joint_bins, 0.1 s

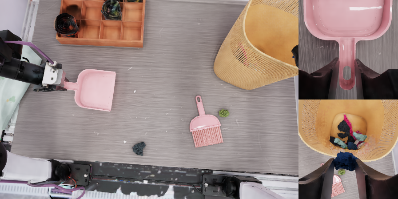R joints -1 88 117 -69 4 4, 361 -320 376, 77 -9 -63, -12 -99 -1, 33. L joints 15 105 83 -84 41 113, 306 296 121, -2 -69 -72, -100 3 0, 25. Camera 161 -1 751, 18 1 -98, 7 -100 0

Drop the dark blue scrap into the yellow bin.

126 133 131 130 126 127 76 128 128 128 128 128 128 0
